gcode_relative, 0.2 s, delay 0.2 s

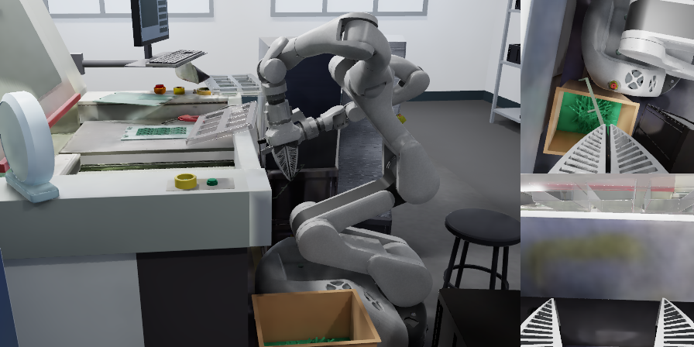R 291 -259 -34, 94 1 -35, 2 -100 3, 119. L 257 258 29, -18 2 -98, -96 -23 17, 2. Camera 501 1786 599, -9 -93 -34, -100 10 0

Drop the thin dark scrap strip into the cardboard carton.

T2 G91 G1 X-5.4 Y22.6 Z-18.1 A2.7 B1.3 C0.8 S0.0
